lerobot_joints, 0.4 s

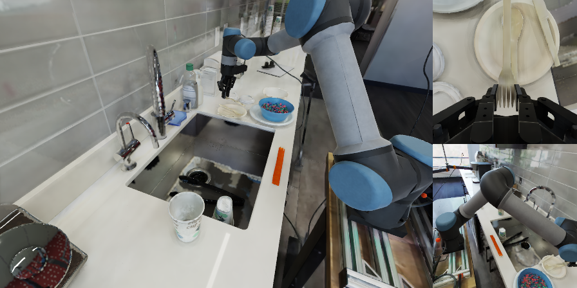R joints -224 -45 70 -115 -89 -208, 641 -420 79, 1 2 -100, 28 96 2, 22. Camera 306 551 532, 28 -74 -61, -92 -39 5
{"j1.pos": -223.7, "j2.pos": -45.3, "j3.pos": 70.3, "j4.pos": -114.8, "j5.pos": -88.8, "j6.pos": -207.5, "grip.pos": 26}

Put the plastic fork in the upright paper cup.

{"j1.pos": -223.3, "j2.pos": -63.6, "j3.pos": 91.8, "j4.pos": -119.1, "j5.pos": -76.9, "j6.pos": -217.7, "grip.pos": 0}
